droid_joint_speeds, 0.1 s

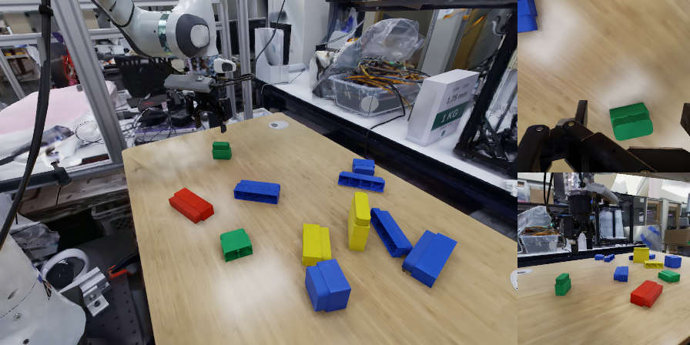R joints 15 14 17 -118 -4 131 1, 490 311 148, -4 1 -100, -54 84 3, 87. Camera 214 -398 474, 44 71 -55, 83 -55 -4

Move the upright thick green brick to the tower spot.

[0.12, 0.45, -0.02, 0.40, -0.22, 0.10, -0.26, 0.01]
